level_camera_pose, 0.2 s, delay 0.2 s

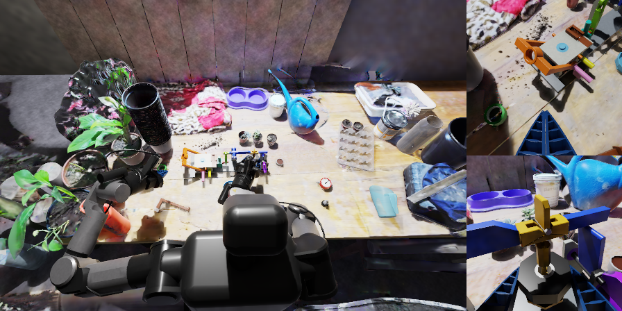R 110 1081 618, 33 25 91, 94 0 -35, 52. L -296 982 490, 46 65 61, 80 1 -60, 0. Camera 1154, 1 86 51, 100 -1 0
R527770405533525591594500465052 L426745372546565561580501440000

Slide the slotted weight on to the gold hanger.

R528769405534525591594501465012
